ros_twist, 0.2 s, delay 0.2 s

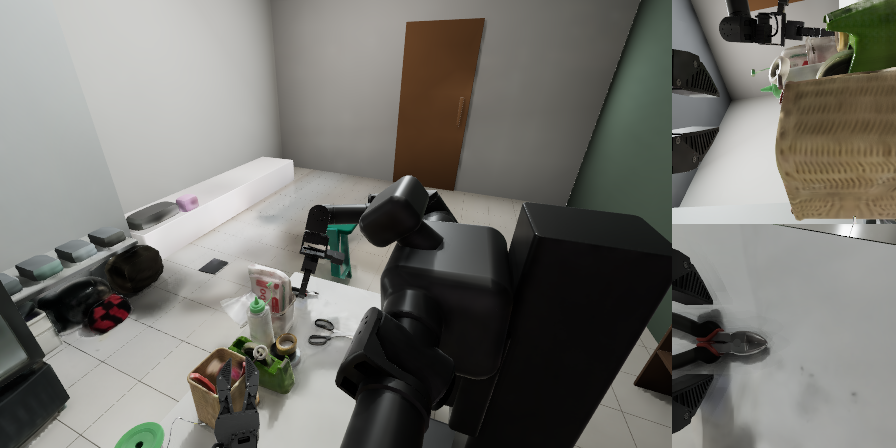R 477 -330 20, 25 7 -97, -29 96 0, 67. L 363 188 229, 59 -80 10, 79 59 13, 29. Camera -25 560 836, 33 -83 -45, -93 -37 0

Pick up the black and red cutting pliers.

right_twist: {linear: {x: 0.000, y: 0.002, z: -0.019}, angular: {x: 0.00, y: 0.00, z: 0.00}}
right_gripper: {position: 0.066}
left_twist: {linear: {x: 0.000, y: 0.000, z: 0.000}, angular: {x: 0.00, y: 0.00, z: 0.00}}
left_gripper: {position: 0.030}
